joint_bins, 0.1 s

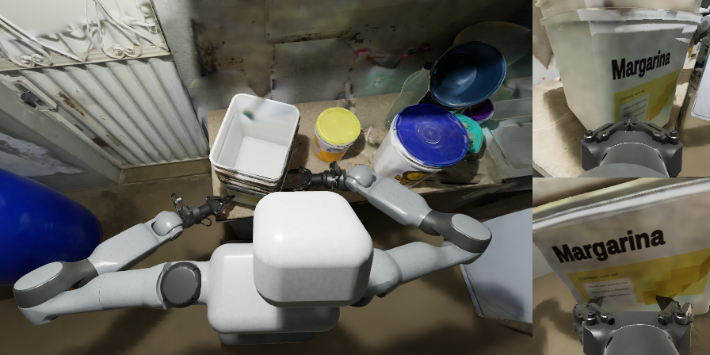R joints 5 15 -63 110 68 -8 -37, 399 -69 93, 15 87 -46, 94 -27 -20, 89. L joints 144 -4 -70 -129 -52 -9 8, 337 132 97, 53 -76 -37, -81 -58 1, 0. Camera -22 27 1126, 39 -2 -92, -2 -100 1

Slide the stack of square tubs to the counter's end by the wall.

128 128 128 127 128 129 127 255 128 128 128 128 128 128 128 0
